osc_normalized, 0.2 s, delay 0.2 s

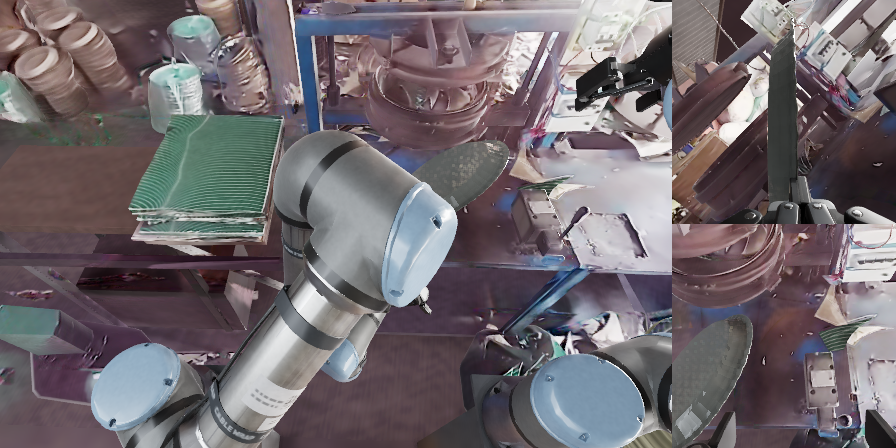R 376 -374 439, 46 0 -89, -1 -100 -1, 88. L 326 -117 176, 87 -50 0, -36 -62 -70, 2. Camera -108 14 783, 59 4 -81, 4 -100 -2

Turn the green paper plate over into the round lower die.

[0.000, 0.000, 0.000, 0.000, 0.000, 0.000, -1.00, -0.002, 0.013, 0.058, -0.356, 0.191, 0.007, 1.00]
